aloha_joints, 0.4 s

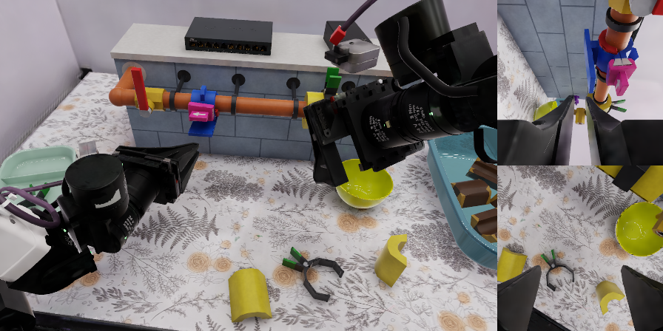R joints 41 69 62 -39 5 3, 249 -106 200, 58 38 -73, 58 -82 3, 92. L joints -43 74 5 64 -34 -93, 284 131 155, 99 -15 -7, 7 0 100, 15. Camera -113 2 519, 72 5 -69, 11 -99 4
[-0.753, 1.293, 0.093, 1.124, -0.599, -1.623, 0.16, 0.707, 1.205, 1.078, -0.685, 0.081, 0.052, 0.99]

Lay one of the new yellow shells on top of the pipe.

[-0.753, 1.294, 0.093, 1.124, -0.599, -1.623, 0.16, 0.190, 1.085, 0.834, -0.894, -0.572, -0.822, 1.00]
